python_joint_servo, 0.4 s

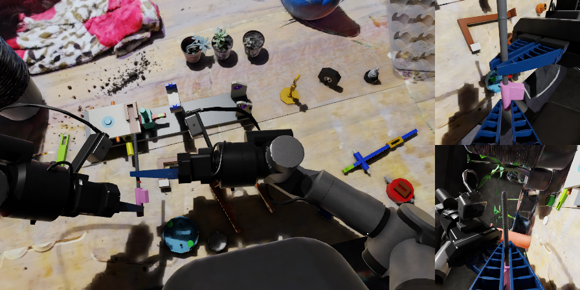R joints -27 -34 38 -99 -131 37 -109, 334 109 166, 13 99 7, 27 3 -96, 6. L joints -64 88 -60 -118 129 59 76, 271 125 157, -13 -62 -77, -27 -73 63, 13. Camera 144 -7 841, 30 -6 -95, -21 -98 0
right.servo_j([-0.463, -0.598, 0.661, -1.723, -2.279, 0.653, -1.901])
right.gripper.move(0.006)
left.servo_j([-1.117, 1.530, -1.053, -2.061, 2.254, 1.029, 1.327])
left.gripper.move(0.013)

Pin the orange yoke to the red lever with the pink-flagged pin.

right.servo_j([-0.465, -0.598, 0.663, -1.726, -2.279, 0.651, -1.899])
right.gripper.move(0.000)
left.gripper.move(0.028)
